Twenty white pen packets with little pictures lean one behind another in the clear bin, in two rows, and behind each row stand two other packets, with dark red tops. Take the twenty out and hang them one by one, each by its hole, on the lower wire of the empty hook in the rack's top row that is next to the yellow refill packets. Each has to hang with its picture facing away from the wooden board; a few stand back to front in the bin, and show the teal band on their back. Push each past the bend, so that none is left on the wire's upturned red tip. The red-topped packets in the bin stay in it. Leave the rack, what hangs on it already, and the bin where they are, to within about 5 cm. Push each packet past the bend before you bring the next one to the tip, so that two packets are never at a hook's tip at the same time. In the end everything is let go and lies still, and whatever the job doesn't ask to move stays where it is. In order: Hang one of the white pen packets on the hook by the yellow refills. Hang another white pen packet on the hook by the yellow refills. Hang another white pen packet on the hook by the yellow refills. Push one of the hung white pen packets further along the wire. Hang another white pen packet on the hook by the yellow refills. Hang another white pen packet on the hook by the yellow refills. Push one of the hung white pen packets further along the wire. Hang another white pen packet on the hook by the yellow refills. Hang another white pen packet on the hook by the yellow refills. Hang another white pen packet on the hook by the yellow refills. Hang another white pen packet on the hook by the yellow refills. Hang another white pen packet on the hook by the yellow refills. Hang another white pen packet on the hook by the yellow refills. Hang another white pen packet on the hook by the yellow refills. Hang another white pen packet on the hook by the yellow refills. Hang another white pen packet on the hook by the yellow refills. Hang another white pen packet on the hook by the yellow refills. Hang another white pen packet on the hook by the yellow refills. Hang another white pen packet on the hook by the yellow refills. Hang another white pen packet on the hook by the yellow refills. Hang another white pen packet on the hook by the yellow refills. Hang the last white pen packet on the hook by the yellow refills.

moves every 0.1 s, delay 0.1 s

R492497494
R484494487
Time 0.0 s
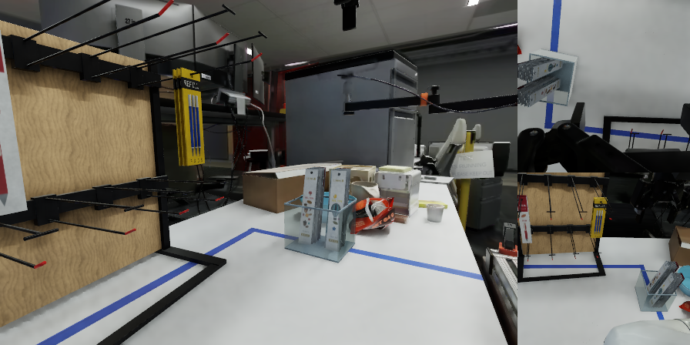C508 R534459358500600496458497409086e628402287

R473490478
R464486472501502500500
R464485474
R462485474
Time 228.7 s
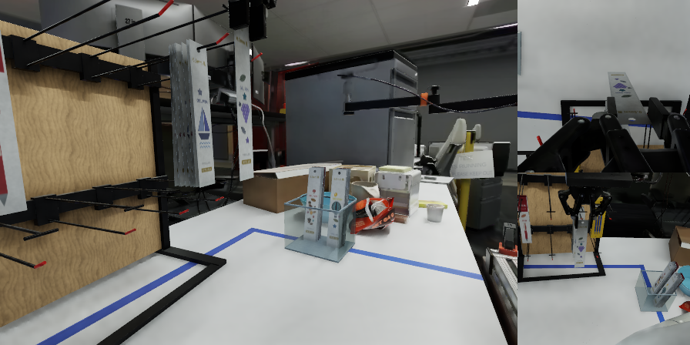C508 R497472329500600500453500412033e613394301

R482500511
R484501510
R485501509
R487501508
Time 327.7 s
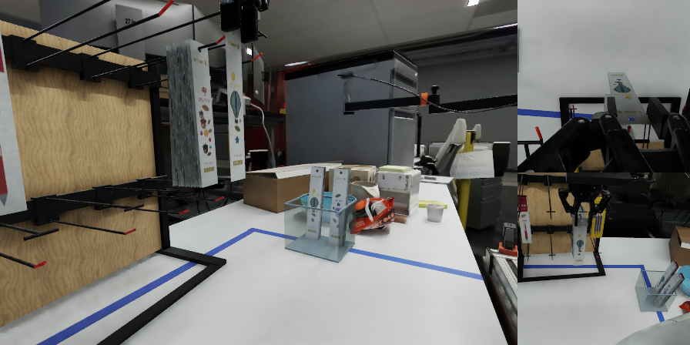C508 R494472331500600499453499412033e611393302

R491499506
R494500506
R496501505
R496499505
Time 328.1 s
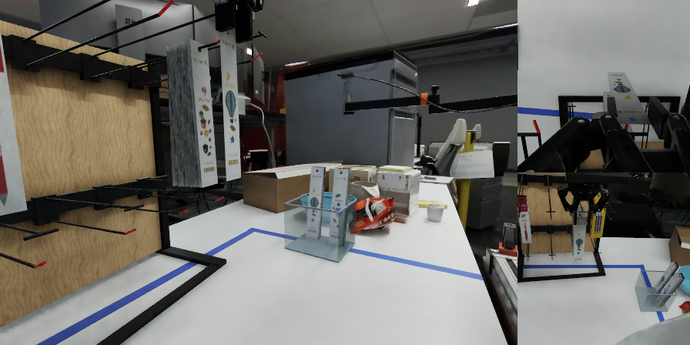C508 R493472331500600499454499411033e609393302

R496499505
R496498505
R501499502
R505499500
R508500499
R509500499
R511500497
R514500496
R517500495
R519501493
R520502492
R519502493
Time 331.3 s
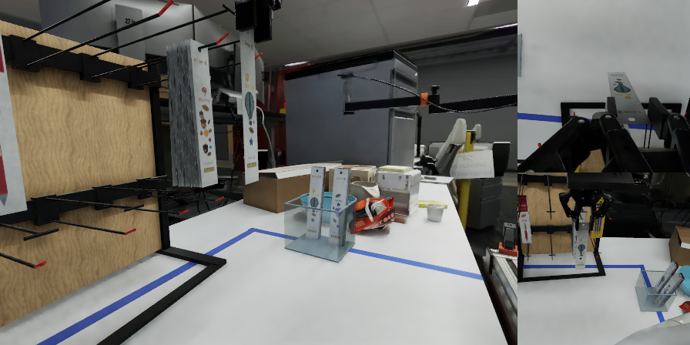C508 R499472329500600500454500411033e615394300

hold
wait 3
R498500502
R495500503
R492500505
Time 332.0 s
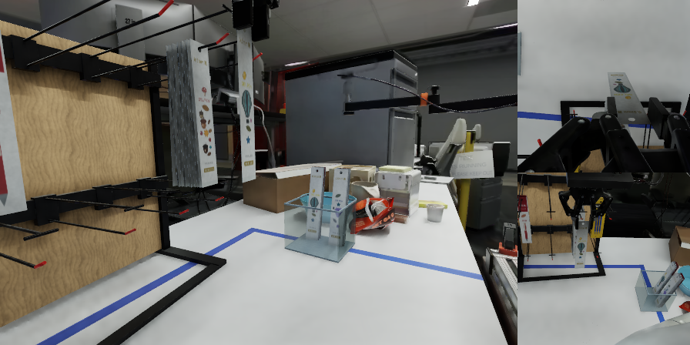C508 R498472329500600500454500411033e614394301

R490501506
R491501505
R491501505
R490500505
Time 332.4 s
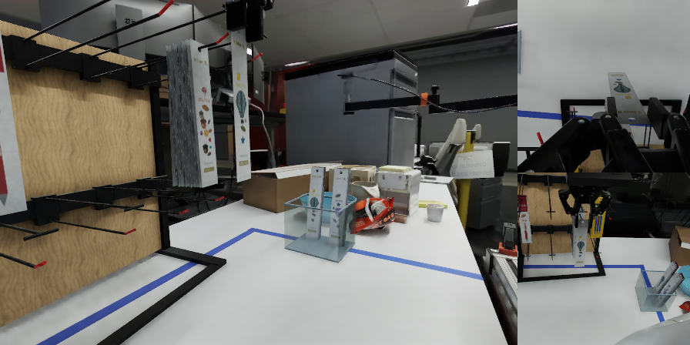C508 R496472330501600499453500412033e612393301

R491500505
R491500506
R491500506
R492501506
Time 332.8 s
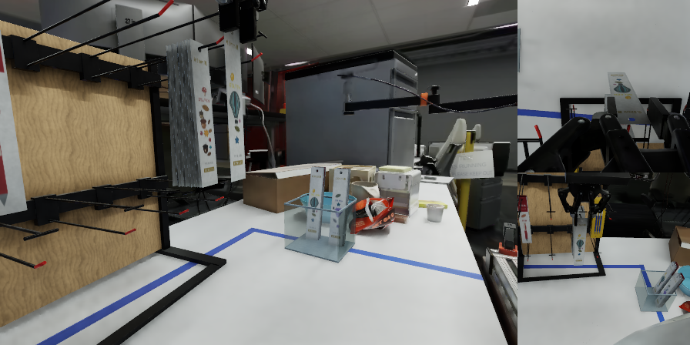C508 R494472331501600499453500412033e610393302

R493501505
R495501504
R496500504
R497500503
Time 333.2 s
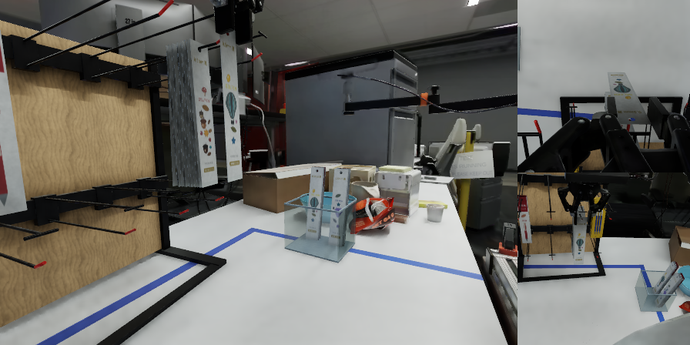C508 R493472331501600499453500412033e608393302

R497500503
R498501503
R498501502
R498501501
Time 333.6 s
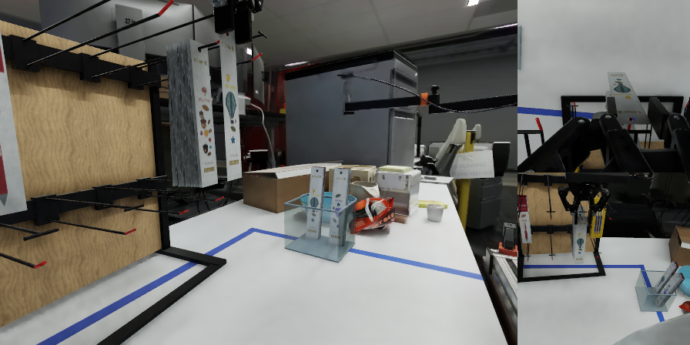C508 R493472332501600499453500412033e608393302

R498501500
hold
hold
hold
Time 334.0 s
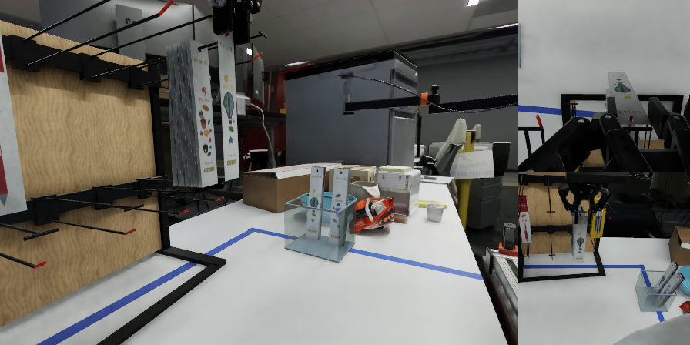C508 R492472332501600500454500411033e608393302

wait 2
R495504503
R489507506
R480507510
R475506513
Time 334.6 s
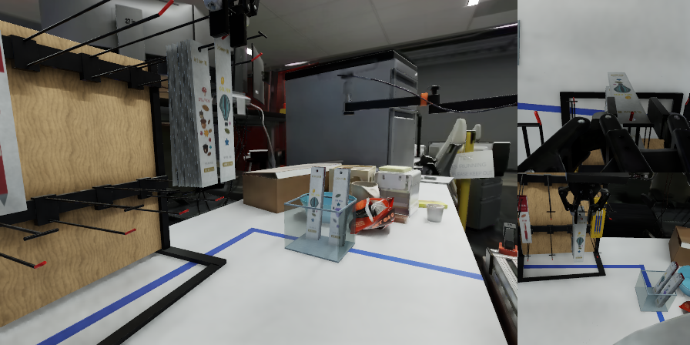C508 R490473334499600500454499411033e606392303

R473503513
R472501514
R479499510
R487499506
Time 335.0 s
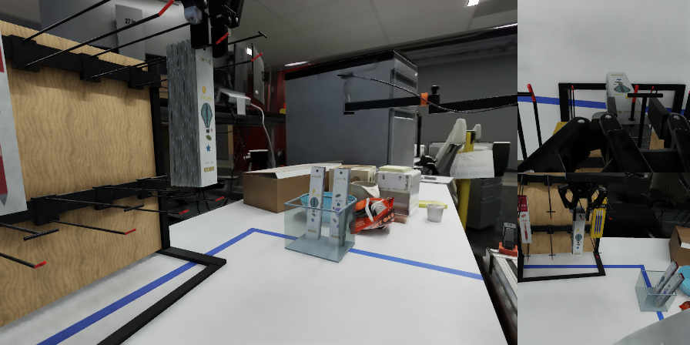C508 R483474337499600500454499411033e600391305

R493498503
R497498502
R499498501500501499520
R500498501500501499520
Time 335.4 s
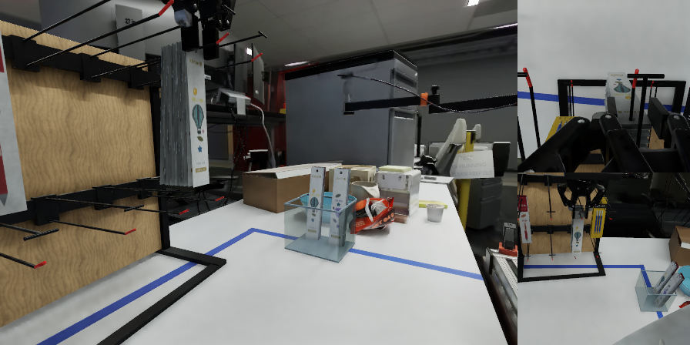C508 R482474338499600500454499411033e597391306

R500498501500501499520
R501498501500501499514
R502499501500501499506
R502500500
